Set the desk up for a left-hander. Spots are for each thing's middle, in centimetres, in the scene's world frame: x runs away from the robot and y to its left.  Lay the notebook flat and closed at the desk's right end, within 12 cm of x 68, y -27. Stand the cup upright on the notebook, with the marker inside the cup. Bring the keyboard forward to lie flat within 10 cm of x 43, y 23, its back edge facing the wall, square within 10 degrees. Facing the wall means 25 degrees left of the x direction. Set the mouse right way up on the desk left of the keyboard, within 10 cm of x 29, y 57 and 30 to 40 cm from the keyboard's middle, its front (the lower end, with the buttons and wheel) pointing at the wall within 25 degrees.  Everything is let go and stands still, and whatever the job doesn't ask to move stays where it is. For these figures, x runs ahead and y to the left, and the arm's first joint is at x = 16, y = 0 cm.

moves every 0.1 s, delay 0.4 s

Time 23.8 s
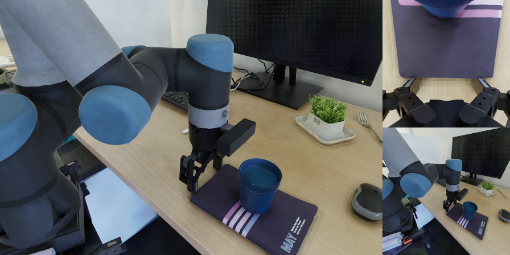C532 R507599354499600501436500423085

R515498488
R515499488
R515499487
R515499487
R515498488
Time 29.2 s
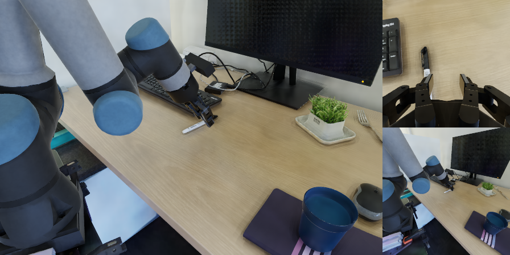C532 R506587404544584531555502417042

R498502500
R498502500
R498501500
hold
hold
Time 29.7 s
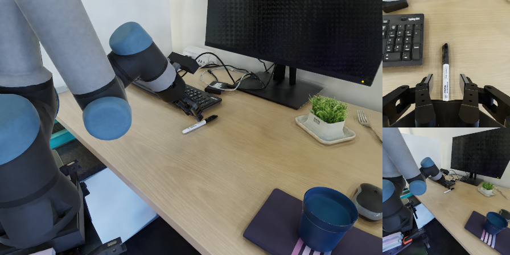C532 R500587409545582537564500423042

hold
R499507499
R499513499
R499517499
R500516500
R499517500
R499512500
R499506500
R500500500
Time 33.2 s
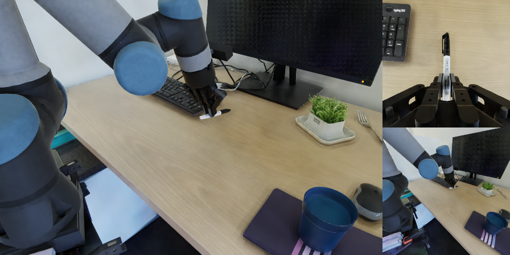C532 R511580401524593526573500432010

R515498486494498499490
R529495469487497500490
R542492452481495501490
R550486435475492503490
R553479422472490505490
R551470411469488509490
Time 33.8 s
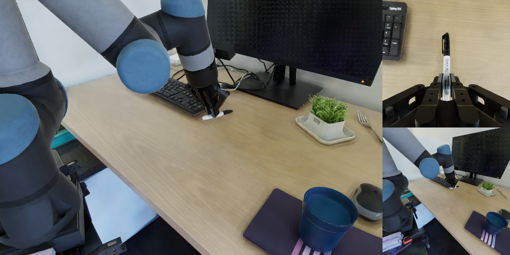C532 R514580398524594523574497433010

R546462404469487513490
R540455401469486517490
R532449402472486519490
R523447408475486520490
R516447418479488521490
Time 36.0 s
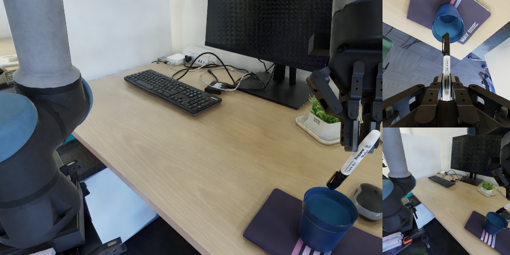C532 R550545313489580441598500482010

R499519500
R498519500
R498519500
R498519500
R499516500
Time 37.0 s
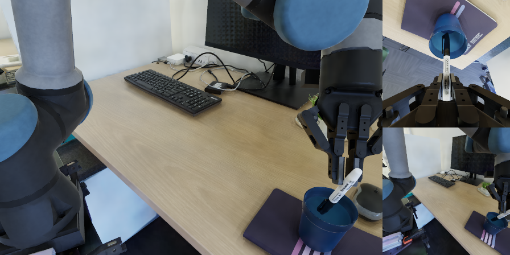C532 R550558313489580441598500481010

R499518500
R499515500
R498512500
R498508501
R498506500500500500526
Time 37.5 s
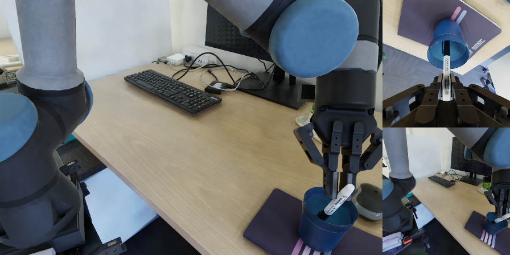C532 R550565313489580441598500481010

R499503500500500500526
R498502500500500500526
R498501501500500501515
R499481501
R500459500
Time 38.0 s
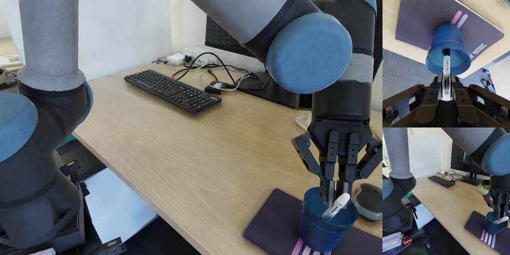C532 R550569313489580441598500481016

R514451508506505498540
R527459517512510496540
R524477515511509497540
R511489507505505498536
R500500500500501500523
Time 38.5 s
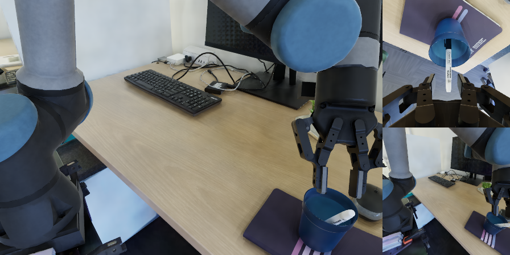C532 R550561314488580441598501481036

R501499499500501499510
hold
hold
hold
hold
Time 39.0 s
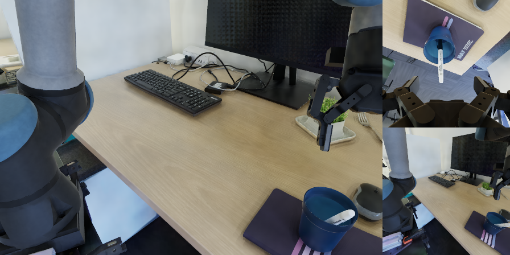C532 R556553318486586451596500473085

R504505503501501499500
R514518509506506495500
R528537518513513491500
R541552526520519487500
R549559532523523486500
R551558533524524486500
R548551531523523488500
R540541525520518491500
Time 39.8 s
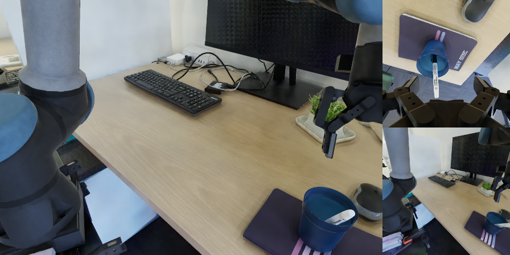C532 R563561322488591461593496463085

R526527516513512495500
R512513507506505498500
R503504501
hold
hold
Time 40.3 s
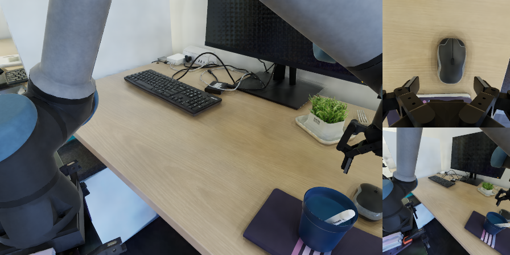C532 R583583335499600497575499434085

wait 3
R503506499
R506511499
R507512499
R504513500
R501514500
R499517500
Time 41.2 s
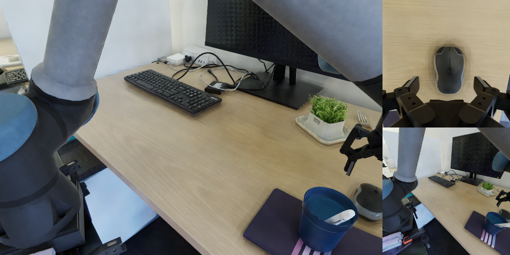C532 R585586336500600500573500432085

R499518501
R498519501
R498514501
R497508501
R498503501
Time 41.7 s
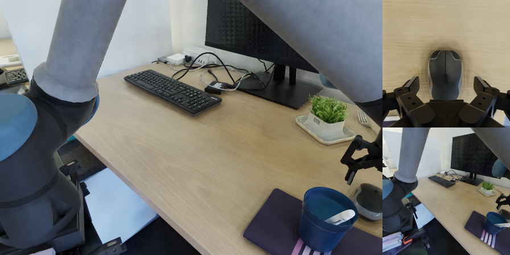C532 R587592336500600500573500432085

R498502501
R498501501
R498501501500501501460
R499500501500501500460
R499500500500501500460
R500499500500500500460
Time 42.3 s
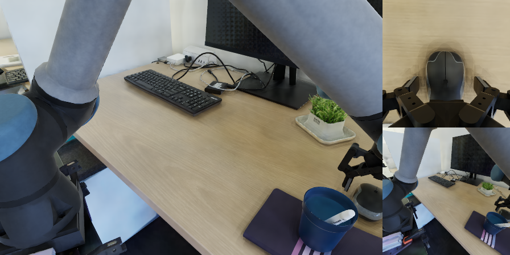C532 R587596336500600500573500432085

R500499500500500500460
R500499500500500500460
R501499500500500500460
hold
hold
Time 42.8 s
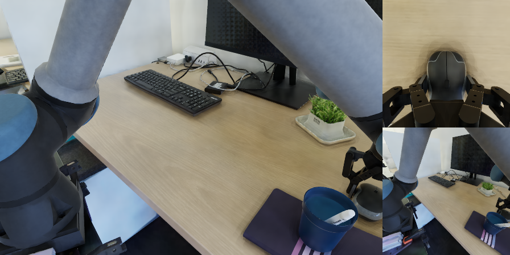C532 R586597336500600500572500431056

hold
hold
R500492500
R500484500
R497474514
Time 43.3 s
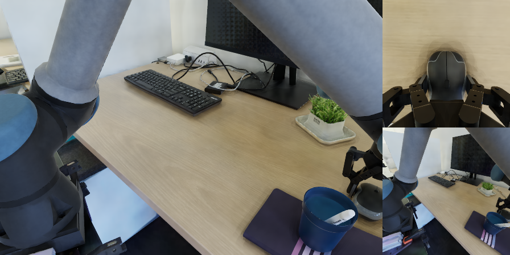C532 R587597336499600500572500431056

R495470528
R493467538
R493467538
R496478524
R499489511
R501498500
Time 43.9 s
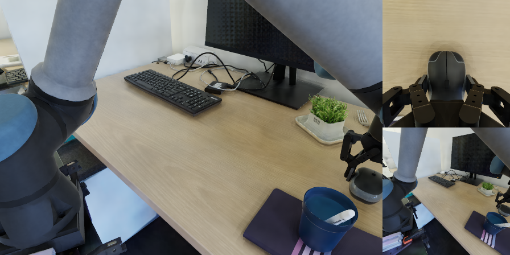C532 R585588342499600500573501431056

R501498500
R501498500
hold
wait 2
R499500505
R497500519
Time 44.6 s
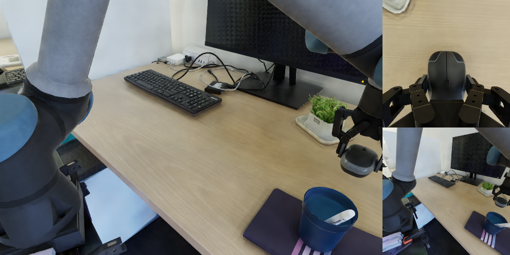C532 R584582350499600500572500431056

R493500540
R486501563
R477502583
R467503599
R455503611
R441504620
R426504624
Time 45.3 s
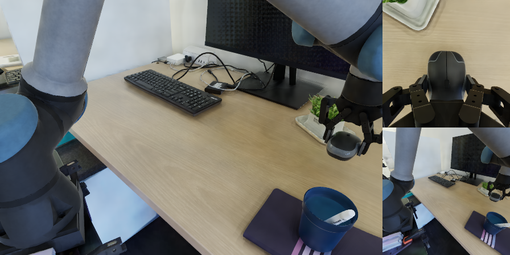C532 R581581366500600500572500431056

R411504625
R438503579
R429503575
R410504580
R419503570
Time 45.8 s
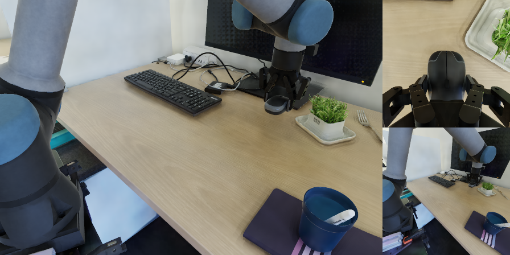C532 R557582417500600500572500431056

R413503562
R397503561
R407504554
R405503543
R392504538
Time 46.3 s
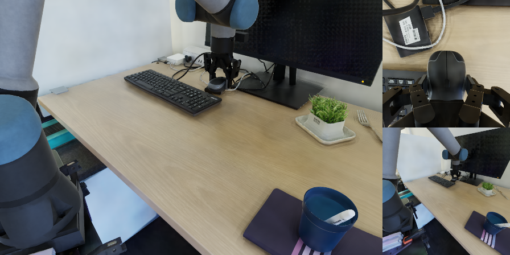C532 R522583453500600500572500431056

R403503533
R406504523
R399503516
R365504516
R376503505
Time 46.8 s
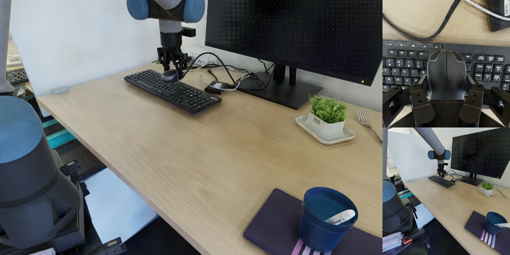C532 R476584476500600500572500431056

R391504496
R407503490
R425503488
R445502489
R467503492
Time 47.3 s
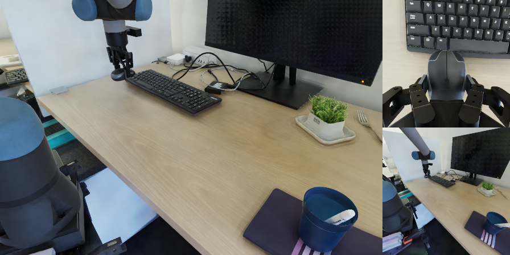C532 R427584483500600500572500431056

R486502495
R497502497
R500502498
R500502498
R499502498
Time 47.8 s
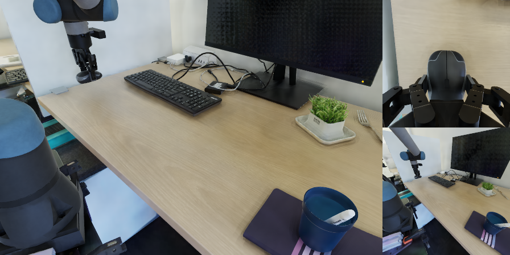C532 R400585480500600500572500431056

R500502499
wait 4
R500507499
R500513499
R500517500
R500517500
R500518500
R500518499
R500516500
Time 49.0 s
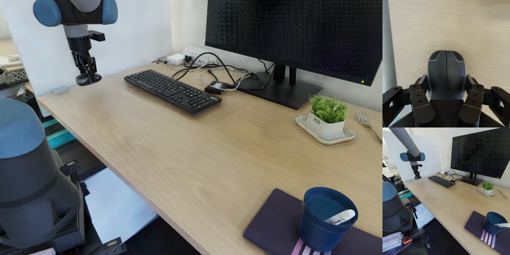C532 R399588479500600500572500431056

R500511500
R500508500
R500504499500500500529
R500503499500500500529
R500501499500500500529
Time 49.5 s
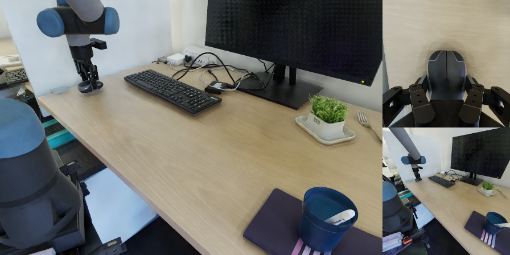C532 R399595479500600500572500431056

R500500500500500500522
R500480500500500500510
R500460500
R508452514500508500500
R517459528500516500500
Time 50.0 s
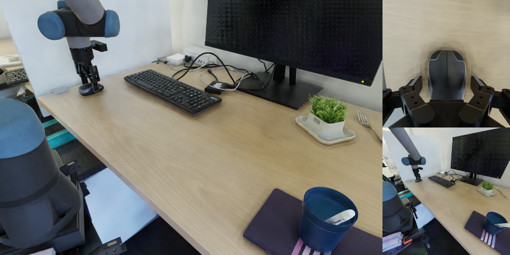C532 R399596479500600500572500431085

R515476526500514500500
R507489511500506500500
hold
hold
R501499502501501500500
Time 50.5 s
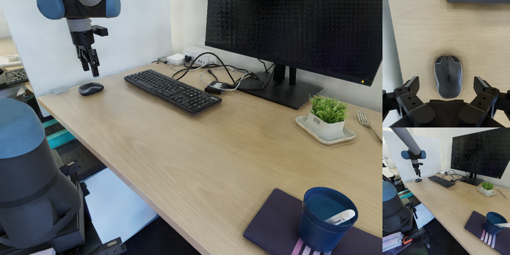C532 R402582484500600500564500423085

R503500505501505500500
R506501509500510500500
R509502513500515500500
R512502517500519500500
R515503520500523500500
R518504523500526500500
R520505525500529500500
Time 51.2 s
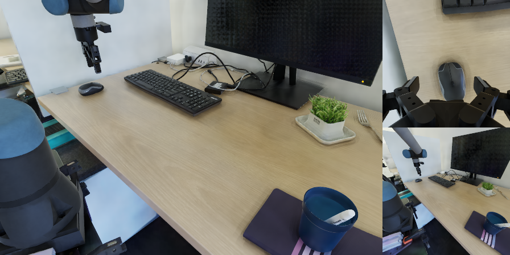C532 R405581487500600500556500417085

R521506526500531500500
R523506527499533500500
R524507527500533500500
R525508526500533500500
R525509525500533500500
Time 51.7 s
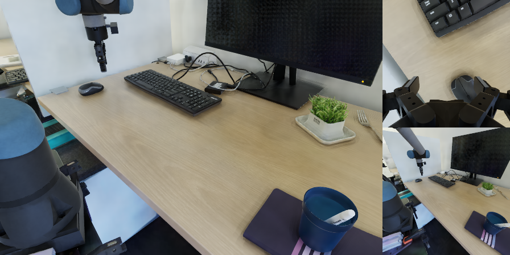C532 R412582497500600500521500402085

R525508524499533500500
R524508523500531500500
R522508520500529500500
R521508518500525500500
R518507515500522500500
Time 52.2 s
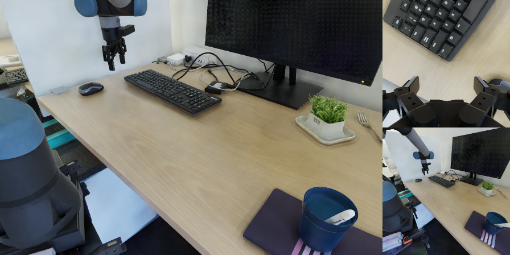C532 R422585508500600500470500405085

R515506512500518500500
R511504509500514500500
R508503506500509500500
R504502503500504500500
R502501501
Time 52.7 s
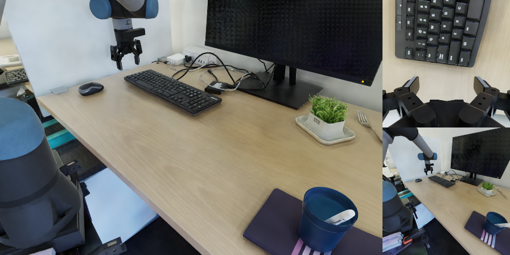C532 R431589516500600500435500424085

hold
hold
hold
R503505502
R506510504
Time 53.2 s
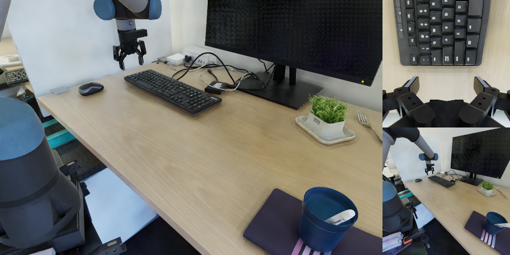C532 R433589518500600500427500432085

R506509504
R503510502
R501512501
R500517500
R500517500
R500512499
R500508499
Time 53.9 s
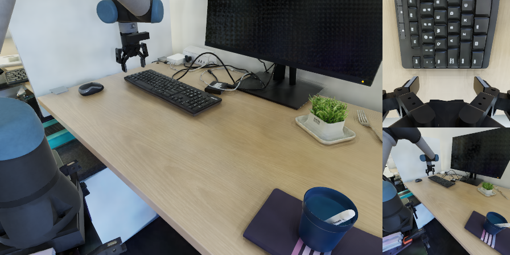C532 R435593519500600500427500432085

R501504497
R502503496499500499500
R502502495
R502500496
R502500496
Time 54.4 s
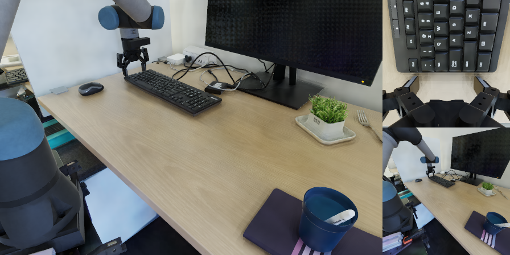C532 R435598519500600501427500432085

R503498496
R504498496499500499500
R504497496
R505497495
R506498493
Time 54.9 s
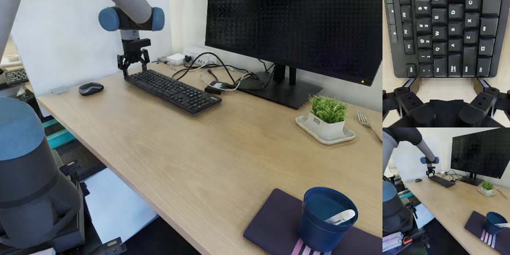C532 R436599518500600499427500432085

R508497492499499499500
R509497491
R510497489498500498500
R512498487498500497500
R513497487498500497500
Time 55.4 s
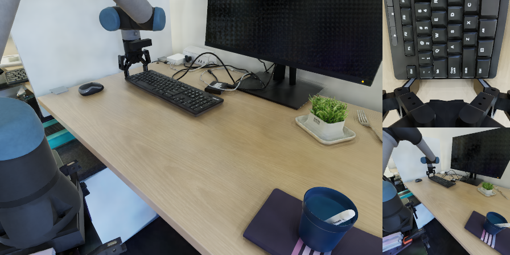C532 R438599516501600498427500432085

R513498486498500498500
R513497486498500498500
R513497486498500498500
R509497491
R509498491
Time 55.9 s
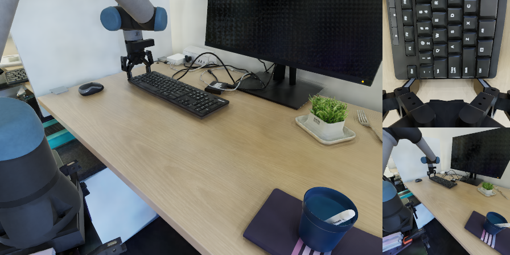C532 R442599511504600496427500432085

R510498489499499499500
R513498486
R513497486
R513497486500500499500
R513497486
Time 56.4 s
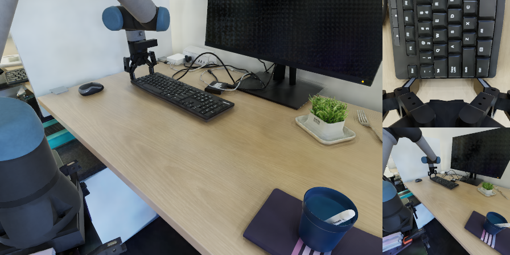C532 R446598507505600494426499432085

R509497490
R503494497
R498490502
R498477502
R499467501
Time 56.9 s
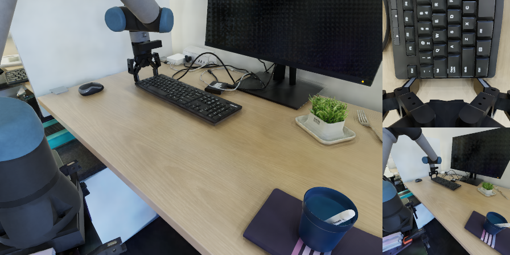C532 R452598501506600493427499432085

R497462483501508499500
R494464466502516500500
R492466453503522501500
R492466453503522502500
R495478470502514501500
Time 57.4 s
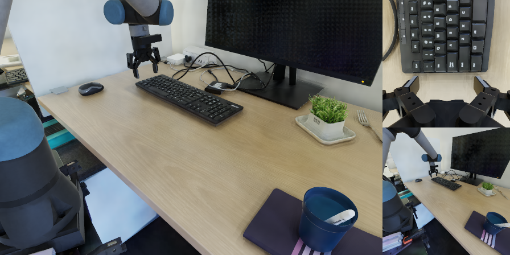C532 R451591501506600492426499432085

R498489487501506500500
R500498500
hold
hold
hold
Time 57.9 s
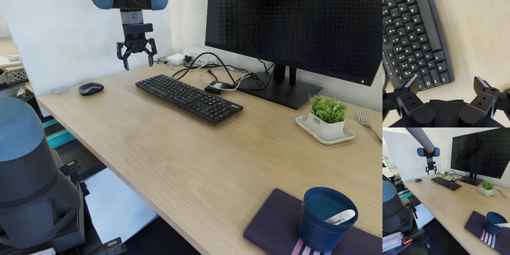C532 R449579485502600494411499455085

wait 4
R504501500501502500500
R516503500502509500500
R533506500503520499500
R550510498504530499500
R563514495505537498500
R572516491507542499500
R577517487507546499500
R578517483508547499500
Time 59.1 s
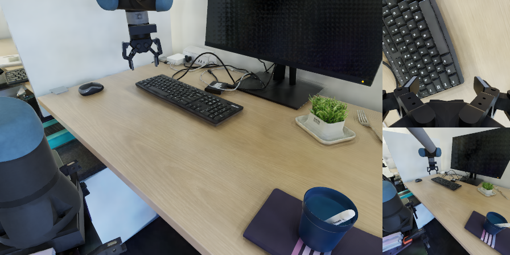C532 R456579485503600497405502468085

R576516480507545499500
R569515478507542500500
R559514478506536501500
R545512481505528501500
R528509487503517500500
